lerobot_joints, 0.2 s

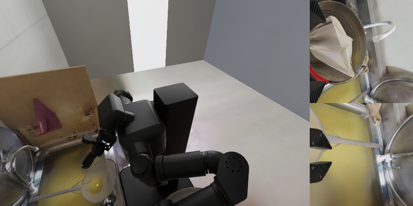R joints 20 -25 26 -155 -65 45 -75, 311 -95 391, 72 9 -69, -4 -98 -18, 26. L joints 106 21 90 -161 81 14 -12, 265 345 532, 78 -20 -60, -26 -97 -2, 108. Camera 69 500 1267, -29 -73 -62, -93 37 0
{"right_j1.pos": 20.0, "right_j2.pos": -25.1, "right_j3.pos": 25.8, "right_j4.pos": -155.5, "right_j5.pos": -65.4, "right_j6.pos": 44.9, "right_j7.pos": -75.0, "right_grip.pos": 24, "left_j1.pos": 106.1, "left_j2.pos": 20.9, "left_j3.pos": 90.2, "left_j4.pos": -161.2, "left_j5.pos": 80.7, "left_j6.pos": 14.1, "left_j7.pos": -11.5, "left_grip.pos": 100}

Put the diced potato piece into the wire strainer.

{"right_j1.pos": 23.1, "right_j2.pos": -25.5, "right_j3.pos": 23.9, "right_j4.pos": -156.9, "right_j5.pos": -62.7, "right_j6.pos": 44.7, "right_j7.pos": -72.5, "right_grip.pos": 24, "left_j1.pos": 106.1, "left_j2.pos": 20.9, "left_j3.pos": 90.2, "left_j4.pos": -161.2, "left_j5.pos": 80.7, "left_j6.pos": 14.1, "left_j7.pos": -11.5, "left_grip.pos": 100}
